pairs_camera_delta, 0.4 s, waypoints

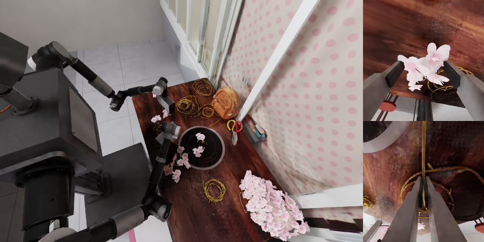R -83 110 1040, 2 28 96, -70 69 -19, 2. L -107 -64 1099, -2 53 85, 62 67 -40, 57. Camera 971, 0 -52 -85

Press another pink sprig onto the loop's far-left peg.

R: grip=-2 | L: position x=-3 y=+2 z=+5 rotation rx=-0.1 ry=+0.0 rz=+0.0 grip=-11
